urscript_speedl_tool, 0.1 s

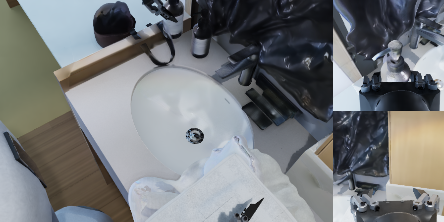R 195 541 131, 62 30 73, 76 1 -65, 90. L 26 655 739, 70 71 -5, -8 0 -100, 60. Camera 821, 0 85 53, 100 0 0

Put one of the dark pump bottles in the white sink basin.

speedl(in_tool([0.000, 0.000, 0.000, 0.00, 0.00, 0.00]), a=5) # right
rq_move(0) # right
speedl(in_tool([0.003, 0.011, 0.006, 0.00, 0.00, 0.00]), a=5) # left
rq_move(199) # left
